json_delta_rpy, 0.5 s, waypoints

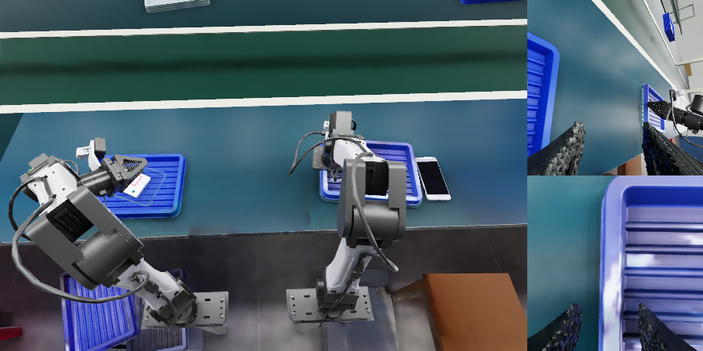R 401 -219 50, 41 -1 -91, -11 -99 -4, 44. L 322 289 186, 65 -64 -42, -2 -56 83, 45. Camera -100 -16 846, 50 -1 -86, -3 -100 -1

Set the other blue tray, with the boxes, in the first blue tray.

{"right": {"position": {"x": 5.5, "y": -1.3, "z": 63.4}, "rotation": {"roll": -0.3, "pitch": -4.1, "yaw": 0.0}, "grip": 0.48}, "left": {"position": {"x": 30.3, "y": 147.2, "z": -77.0}, "rotation": {"roll": 37.4, "pitch": -3.4, "yaw": 1.1}}}
